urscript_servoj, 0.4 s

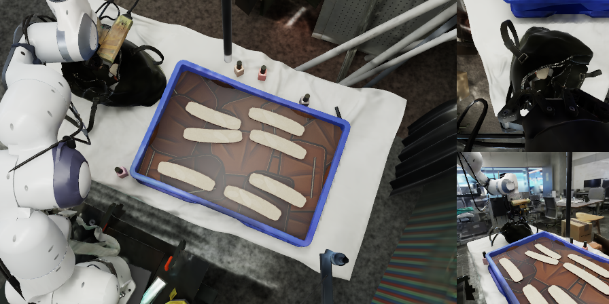R joints 12 27 9 -97 -5 125 -66, 631 221 146, 0 0 -100, -100 6 0, 54. Camera 229 -324 1272, 21 7 -97, 33 -95 0
servoj([0.2033, 0.4719, 0.1565, -1.7011, -0.0824, 2.1801, -1.1435])
rq_move(97)

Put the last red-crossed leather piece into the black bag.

servoj([0.1979, 0.3823, 0.1666, -1.5922, -0.0582, 1.9772, -1.1587])
rq_move(98)
